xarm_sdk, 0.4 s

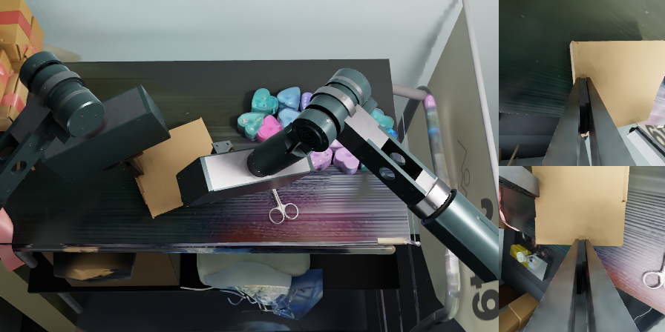R 429 54 70, 12 43 -89, 34 -87 -37, 0. L 479 166 58, 6 -20 -98, 36 -91 21, 0. Camera 62 3 947, 42 0 -91, -1 -100 0
right.set_servo_cartesian([429.1, 53.7, 70.1, -157.5, -14.6, 15.4])
right.set_gripper_position(0)
left.set_servo_cartesian([478.6, 166.1, 58.2, 168.1, 0.6, 21.1])
left.set_gripper_position(0)

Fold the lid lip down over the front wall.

right.set_servo_cartesian([427.6, 60.5, 67.7, -157.5, -14.6, 15.1])
left.set_servo_cartesian([479.3, 165.9, 58.4, 167.9, 0.7, 21.2])
